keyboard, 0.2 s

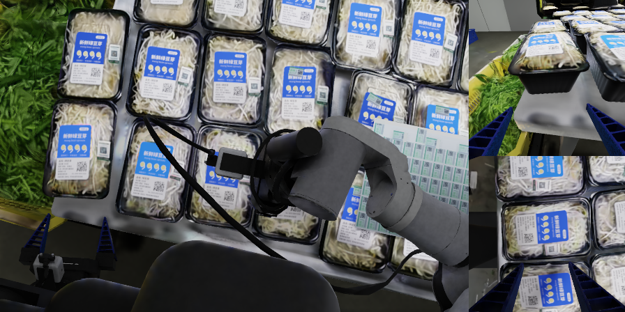R 35 990 136, -38 92 7, 19 0 98, 66. L -294 1090 70, 6 26 96, 100 0 -6, 103. Camera 1122, 0 98 17, 100 0 0

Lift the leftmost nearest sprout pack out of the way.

R> f4 w1 x1 L> d2 f5 w11
